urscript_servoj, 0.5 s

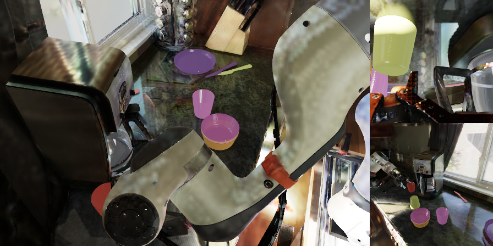R joints 56 16 -17 -118 -47 115 125, 527 220 123, 36 -62 -70, 86 52 -1, 88. Camera 279 547 684, 29 -65 -70, -91 -41 0
servoj([0.9714, 0.2737, -0.3015, -2.0539, -0.8279, 2.0155, 2.1850])
rq_move(0)

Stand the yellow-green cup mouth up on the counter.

servoj([0.9581, 0.1546, -0.3235, -2.2091, -0.8011, 2.0017, 2.2827])
